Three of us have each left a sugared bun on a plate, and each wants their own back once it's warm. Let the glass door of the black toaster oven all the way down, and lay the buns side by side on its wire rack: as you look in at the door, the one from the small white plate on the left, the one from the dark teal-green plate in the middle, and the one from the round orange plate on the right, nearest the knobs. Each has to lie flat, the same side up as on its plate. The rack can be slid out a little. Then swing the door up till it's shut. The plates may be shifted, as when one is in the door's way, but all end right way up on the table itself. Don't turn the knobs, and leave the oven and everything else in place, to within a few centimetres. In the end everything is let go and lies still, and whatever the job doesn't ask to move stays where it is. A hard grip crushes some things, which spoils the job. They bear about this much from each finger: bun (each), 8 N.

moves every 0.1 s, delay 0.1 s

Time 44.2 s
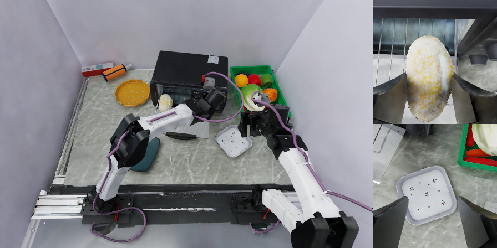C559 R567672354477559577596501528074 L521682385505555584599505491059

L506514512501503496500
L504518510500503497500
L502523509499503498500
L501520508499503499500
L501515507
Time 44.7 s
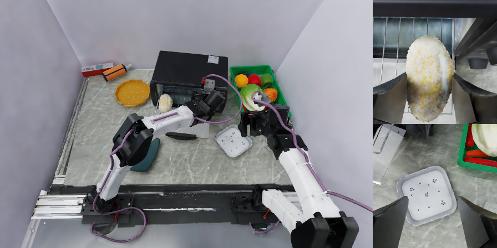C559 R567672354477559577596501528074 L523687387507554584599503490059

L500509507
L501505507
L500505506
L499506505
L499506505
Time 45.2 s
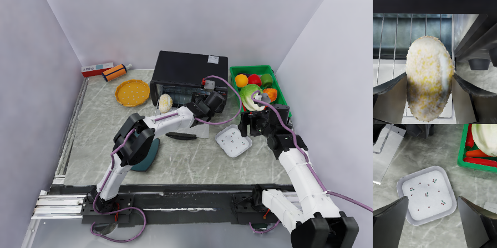C559 R567672354477559577596501528074 L523687388508553584599502489059

L499506503
L501503501
L502501499
L502500498
hold
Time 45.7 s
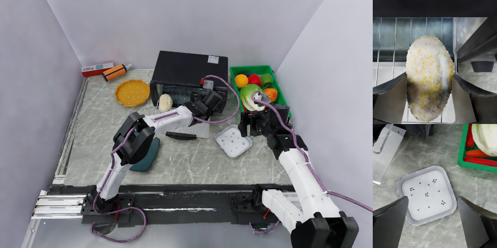C559 R567672354477559577596501528074 L523689389509554584599502488059

hold
L501500499500499500521
L500500499500499500521
L500499500500499500517
hold
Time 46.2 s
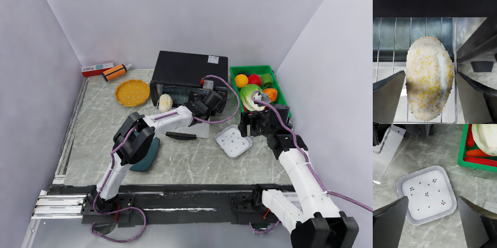C559 R567672354477559577596501528074 L523689389509554584599502488079

hold
hold
hold
L499487499
L499474498
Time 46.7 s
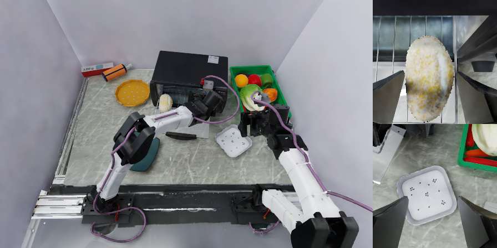C559 R567672354477559577596501528074 L522689389509554583599502488079

L499462497
L499452497
L497444489500498499500
L495438482498499500500
L493442461495499500500
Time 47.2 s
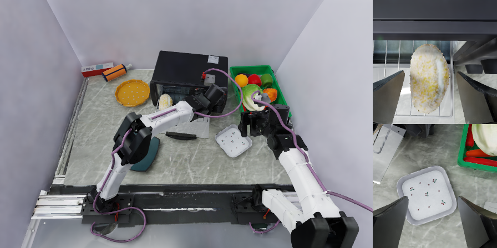C559 R567672354477559577596501528074 L523679389508556583599502489079

L491447443492499500500
L484464427489500501500
L479476420488500501500
L461491429490501501500
L444505439491501501500
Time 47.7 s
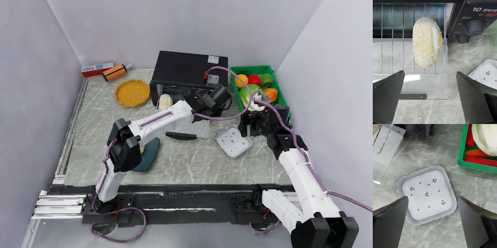C559 R567672354477559577596501528074 L521668367509564576599502487079

L432514455493503501500
L434512469496504497500
L438509480499506494500
L439509485501507493500
L442510484501509494505
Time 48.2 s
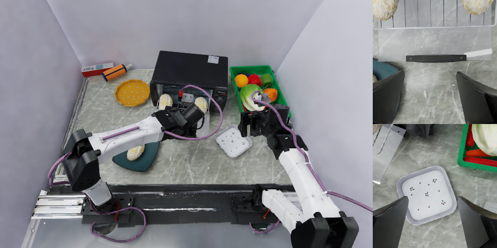C559 R567672354477559577596501528074 L491678351506571570599506485079

L444512483501511495505
L445513483501512495505
L444516483501512496500
L444517482500513497500
L445518481500513497500
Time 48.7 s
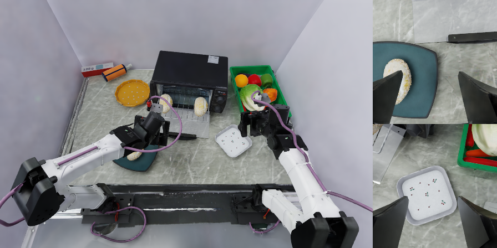C559 R567672354477559577596501528074 L464685344512572568598502481085

L456516484500513498500
L467514485500514498500
L488509490500513499500
L500506494500512499500
L507503496501510499500
